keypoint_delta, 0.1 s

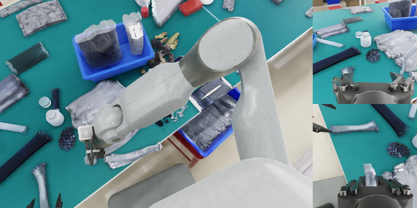R -234 862 173, -38 92 -9, -25 0 97, 25. L -380 870 22, -15 58 80, 98 -2 19, 89. Camera 1051, 0 92 40, 100 0 0

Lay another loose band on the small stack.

R545509511496501526508501478
